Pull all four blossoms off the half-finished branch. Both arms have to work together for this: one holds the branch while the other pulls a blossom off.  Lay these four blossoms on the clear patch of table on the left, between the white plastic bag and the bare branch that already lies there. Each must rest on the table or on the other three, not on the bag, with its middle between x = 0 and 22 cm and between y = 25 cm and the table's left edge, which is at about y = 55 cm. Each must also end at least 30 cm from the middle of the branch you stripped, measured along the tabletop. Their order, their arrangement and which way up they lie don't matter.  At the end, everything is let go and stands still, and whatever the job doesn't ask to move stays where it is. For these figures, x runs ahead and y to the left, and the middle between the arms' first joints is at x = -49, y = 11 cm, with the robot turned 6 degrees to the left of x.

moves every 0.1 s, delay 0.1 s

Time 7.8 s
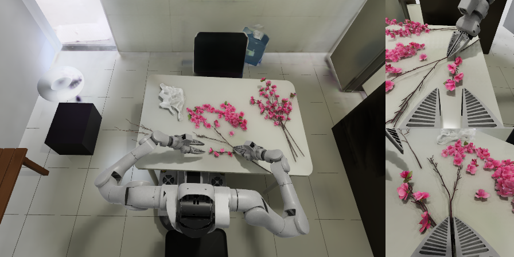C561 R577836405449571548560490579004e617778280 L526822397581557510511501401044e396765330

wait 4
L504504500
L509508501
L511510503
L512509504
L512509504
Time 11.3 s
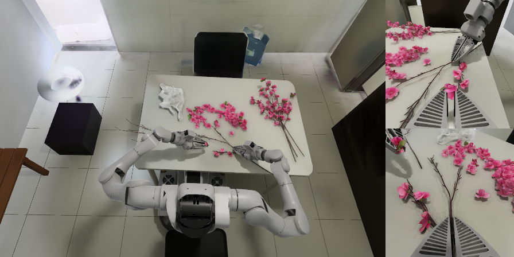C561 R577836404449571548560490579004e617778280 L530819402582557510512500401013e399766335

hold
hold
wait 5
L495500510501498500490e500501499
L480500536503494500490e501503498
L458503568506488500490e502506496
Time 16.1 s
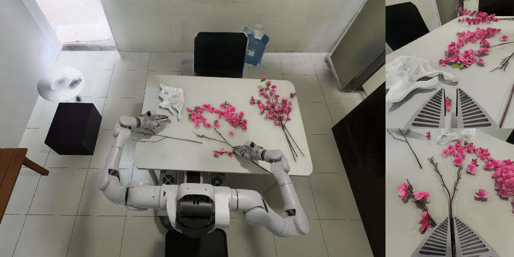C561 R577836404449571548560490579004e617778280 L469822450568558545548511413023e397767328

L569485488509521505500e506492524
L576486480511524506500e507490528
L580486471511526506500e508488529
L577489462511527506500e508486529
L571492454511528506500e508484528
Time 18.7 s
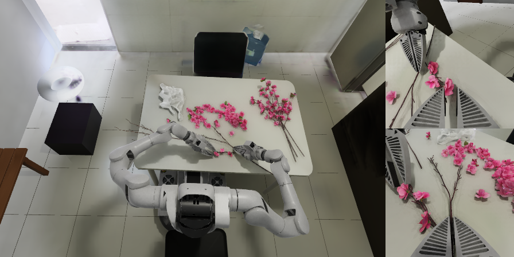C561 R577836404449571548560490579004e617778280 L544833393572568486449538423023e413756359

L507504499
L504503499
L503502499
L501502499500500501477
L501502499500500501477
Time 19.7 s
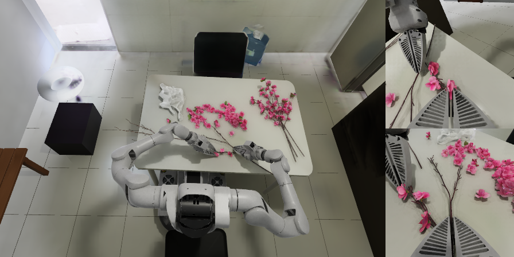C561 R577836404449571548560490579004e617778280 L546834393572568486449539423005e414757360

L493500492
L492500490
L492493492
L492484495
L488468504
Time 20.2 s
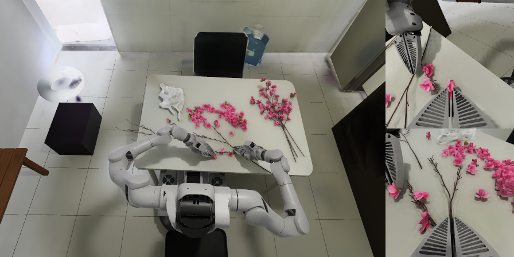C561 R577836404449571548560490579004e617778280 L543833390571569486448538424005e411755358

L483456512
L488470511
L496490505
hold
hold
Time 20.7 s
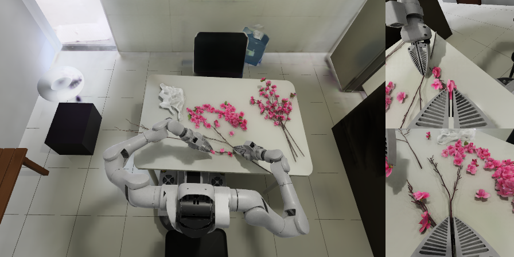C561 R577836404449571548560490579004e617778280 L538821392571569486448538424005e407750357

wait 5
L500498504499498499495e499501499
L502494513498493497495e498504496
L502490525496487495495e496509491
L498488536493481493495e494513486
L491488545491476491495e493516482
L480492553489472490495e491518477
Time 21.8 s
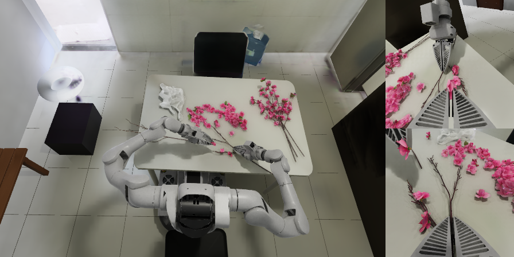C561 R577836404449571548560490579004e617778280 L539813406579561498470537412005e405753353

L465499558487469491495e490519473
L449508558486467492495e489519470
L435518553484466493495e489518466
L422529544483465494495e489517464
L413537533482466496495e489514462
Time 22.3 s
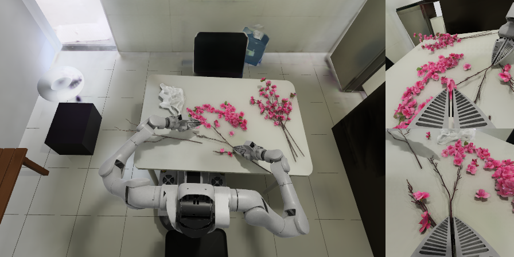C561 R577836404449571548560490579004e617778280 L516810438579551534529517406005e399761340

L408545518482469497495e489511463
L408546507483471498495e490509464
L413547495483474500495e492506466
L423544486485479501495e493504470
L436537483488483501495e494502475
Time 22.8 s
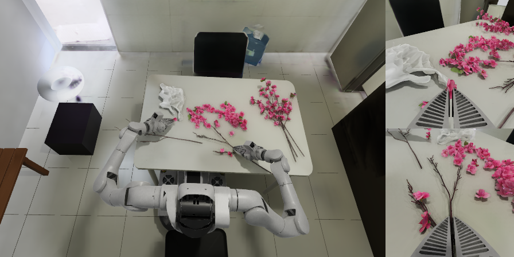C561 R577836404449571548560490579004e617778280 L471825448558560556573493432005e394765323

L452529483490487501495e496501481
L472520487493493501495e498501489
L488511493497497500495e499500495
L496505498
L498503500
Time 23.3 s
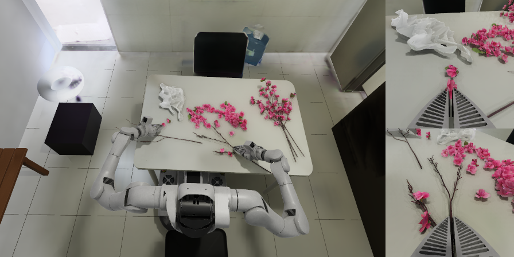C561 R577836404449571548560490579004e617778280 L455834443548567556583486446005e392766316

L498502500
L498501500
L499501500
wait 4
L499501500500500500533
L499501500500500500533
L500500500500500500523
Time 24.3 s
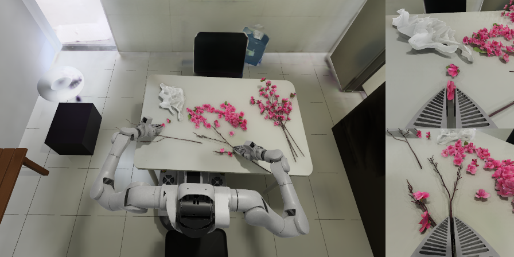C561 R577836404449571548560490579004e617778280 L454835443548567557583486446024e392766316

L500498499
L498489498
L496482497
L493472495500501501493
L491465493500501500493
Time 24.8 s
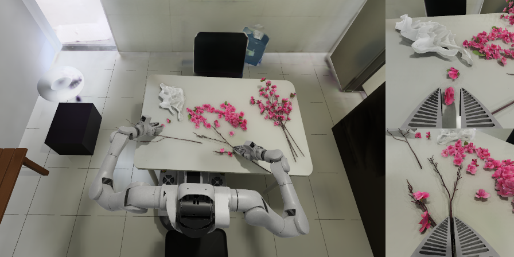C561 R577836404449571548560490579004e617778280 L453829443548567557583486446035e391764315

L494478495
L499496497
L502501498
L502501498
L501501499
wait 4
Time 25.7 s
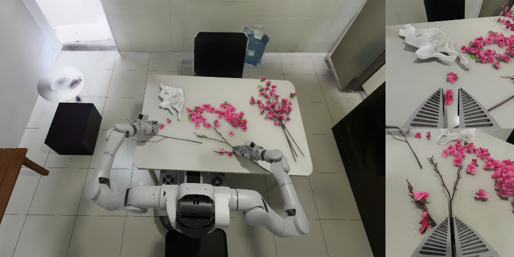C561 R577836404449571548560490579004e617778280 L451822441549567557583486446029e389761314

L504500500e501500502
L514501500499502498500e502502506
L528502500498504495500e504503512
L541501500498506493500e506504517
L554498500498508491500e508505521
L564496499497510489500e510505527
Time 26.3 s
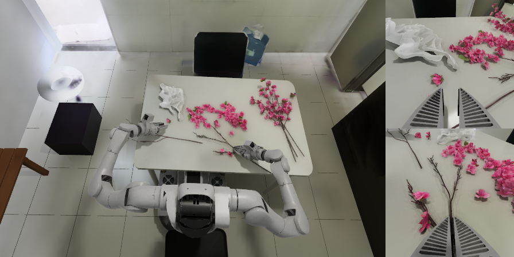C561 R577836404449571548560490579004e617778280 L465825439557565550577478441029e391763319

L571493497497511488500e512503531
L575489495497512488500e514502534
L578486491496513488500e516499537
L579483488495514488500e518496540
L576482485496514489500e519493541
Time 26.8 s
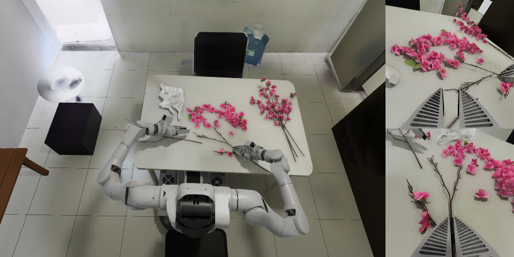C561 R577836404449571548560490579004e617778280 L503825430579556527556456429029e398764335

L571481482496514491500e520489541
L564483479495514493500e521486541
L557484479496513494500e522482540
L549487480496513496500e522480537
L538490482497512498500e523477535
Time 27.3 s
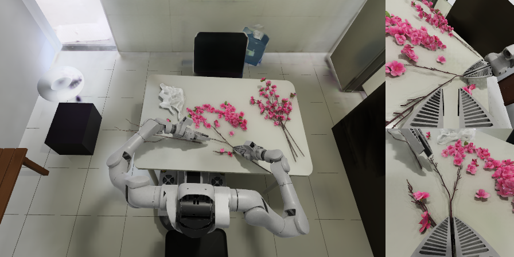C561 R577836404449571548560490579004e617778280 L536822414589546499530441425029e409758354

L530492485497510500500e521475531
L521495489498508501500e520474528
L515498492498507502500e519475524
L508500497499506503500e518476521
L504500499499505503500e516477517
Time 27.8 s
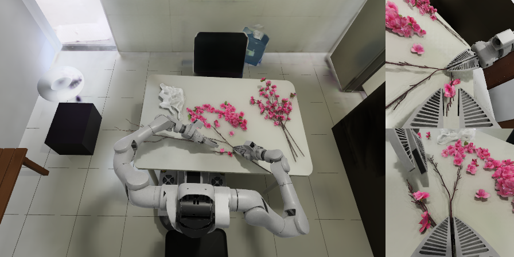C561 R577836404449571548560490579004e617778280 L548824403586548480519435426029e420747368

L501500502500503503500e513480514
L499500504501502503500e510483510
L498499505e508487507
L499498505501501501500e505492505
L501497504e504497502
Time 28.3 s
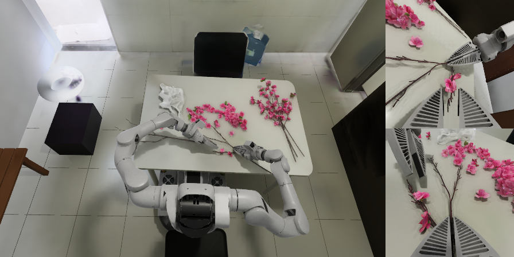C561 R577836404449571548560490579004e617778280 L547826402582552475518435426029e425739373

L501499502
hold
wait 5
L505502498
L510506496
L512508494
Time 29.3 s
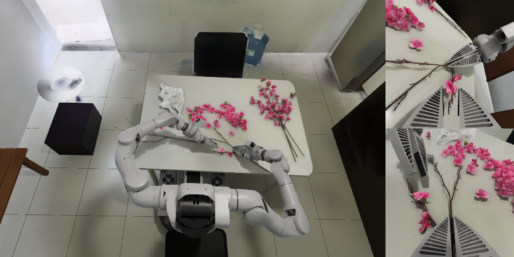C561 R577836404449571548560490579004e617778280 L548826403582552475518436425029e426739374

L513508493
L513508494
L513508494499499500500
L513509494
L513509494
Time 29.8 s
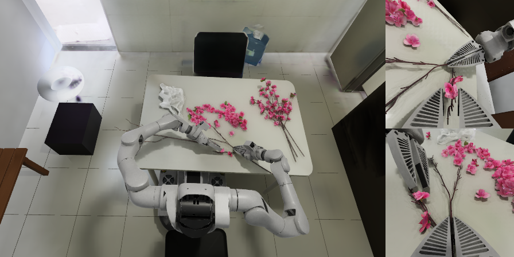C561 R577836404449571548560490579004e617778280 L554830400581553476519436426029e429742374

L511507495
L508506496
L505504497
L503503498
L502502499500500499470
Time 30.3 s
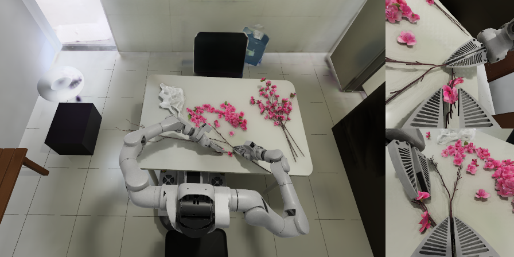C561 R577836404449571548560490579004e617778280 L557832399581553475519436426029e432744374

L501502499500500499470
L500502498500500500486
L500501498500500500486
L500501498499500500486
L498500499
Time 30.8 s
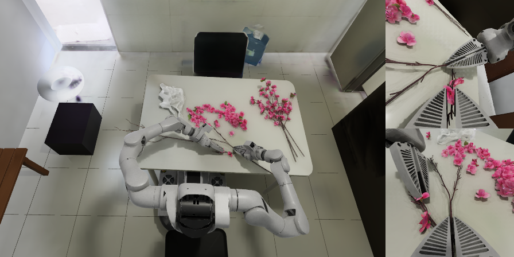C561 R577836404449571548560490579004e617778280 L558833399582552476519436426014e432744374

L496500500
L491498502
L487497503
L487490504
L489483504
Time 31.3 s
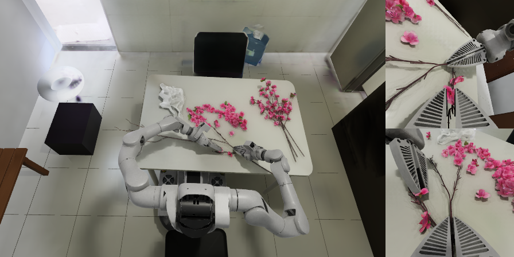C561 R577836404449571548560490579004e617778280 L554832399582552475519435426014e430743374

L487466509
L483454514
L489468511
L496488505
L499498500
